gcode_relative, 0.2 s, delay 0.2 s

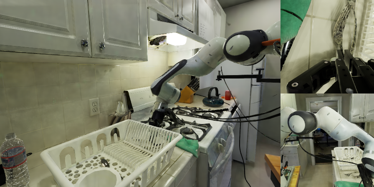R 662 -109 21, 3 69 -72, 8 72 69, 10. Camera 397 534 385, 44 -88 -15, -89 -45 -3

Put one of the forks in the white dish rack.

G91 G1 X0.0 Y-0.3 Z-0.4 A0.0 B0.1 C0.1 S8.5
